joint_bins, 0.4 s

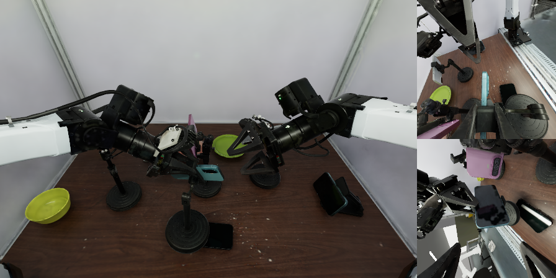R joints 35 92 78 -39 -55 39, 238 -67 250, -18 87 -45, 16 -43 -89, 85. L joints -42 89 73 -27 41 50, 235 43 236, -3 -86 -51, -95 19 -26, 24. Camera -88 6 583, 77 0 -63, 0 -100 0

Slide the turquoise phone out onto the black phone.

128 128 128 128 127 128 233 128 129 129 127 128 128 0
